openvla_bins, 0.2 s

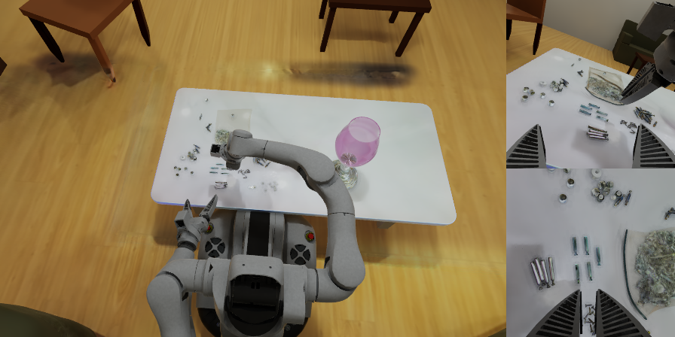R -105 -17 1402, -17 21 96, 18 -95 24, 18. L -213 130 1289, 10 -63 77, 95 -18 -27, 119. Camera 1333, 1 -47 -88

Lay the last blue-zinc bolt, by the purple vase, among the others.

done
